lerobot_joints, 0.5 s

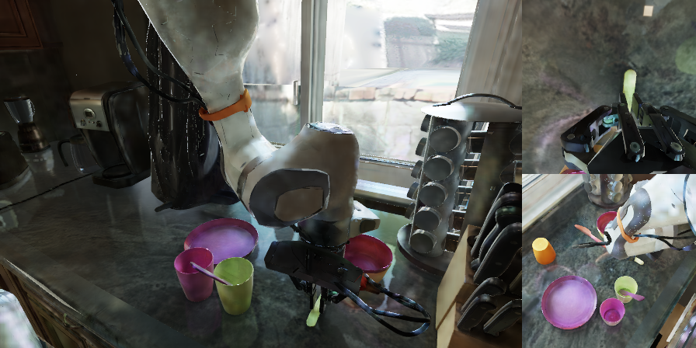R joints -29 15 -5 -147 6 163 -40, 366 -256 13, 0 0 -100, 0 100 0, 15. Camera -12 -356 457, 80 45 -41, 47 -88 -4
{"j1.pos": -29.0, "j2.pos": 15.0, "j3.pos": -5.0, "j4.pos": -146.8, "j5.pos": 6.3, "j6.pos": 162.6, "j7.pos": -40.3, "grip.pos": 17}

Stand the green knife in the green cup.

{"j1.pos": -29.1, "j2.pos": 14.7, "j3.pos": -4.9, "j4.pos": -147.2, "j5.pos": 6.3, "j6.pos": 162.6, "j7.pos": -40.7, "grip.pos": 0}
